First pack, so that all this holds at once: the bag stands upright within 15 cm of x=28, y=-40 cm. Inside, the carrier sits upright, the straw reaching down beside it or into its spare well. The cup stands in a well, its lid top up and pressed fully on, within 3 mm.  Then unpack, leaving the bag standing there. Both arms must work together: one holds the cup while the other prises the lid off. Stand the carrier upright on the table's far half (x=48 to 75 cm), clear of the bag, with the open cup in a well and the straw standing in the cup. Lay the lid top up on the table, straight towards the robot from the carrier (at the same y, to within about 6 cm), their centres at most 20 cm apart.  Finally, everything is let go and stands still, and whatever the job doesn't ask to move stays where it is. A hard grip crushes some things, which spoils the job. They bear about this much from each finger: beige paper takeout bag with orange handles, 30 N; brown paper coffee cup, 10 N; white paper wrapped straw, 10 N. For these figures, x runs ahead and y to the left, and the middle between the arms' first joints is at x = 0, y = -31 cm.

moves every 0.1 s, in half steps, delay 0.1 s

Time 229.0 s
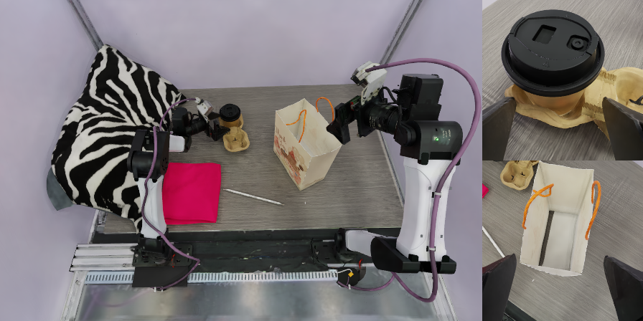C560 R559637359451550571579492560087 L477723424585513551552498415086

R433490512493478495500 L532514530
R434496519494478497500 L527514524
R432500521496478498500 L523514520
R429502526499476501500 L520514517
R426502529500476503500 L518514514
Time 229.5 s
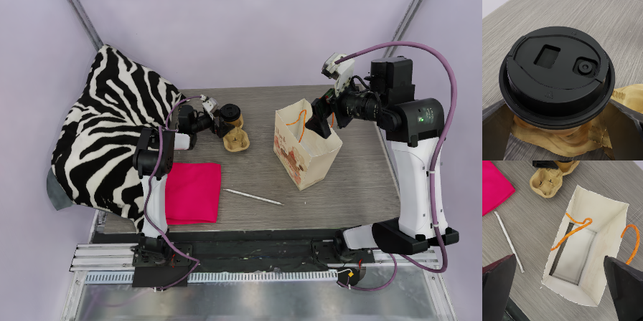C560 R543635361439552559566493575087 L482724428584513552553499415086

R426496532504476504500 L516514512
R418492534507472507500 L512512511
R412492534507468510500 L511512509
R413490532508468512500 L511512509
R411492532508466512500 L512512508
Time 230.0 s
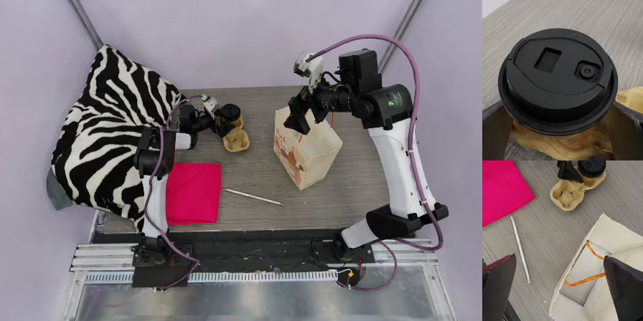C560 R528638366429553547553496585087 L482724429584513552553499415086

R409494534509464513500 L511512506
R412494531509462513500 L507506502
R413500535509460513500 L503504500500500500495
R413504535508460512500 L501504499500500500495
R418506534508460512500 L501504499500500500494
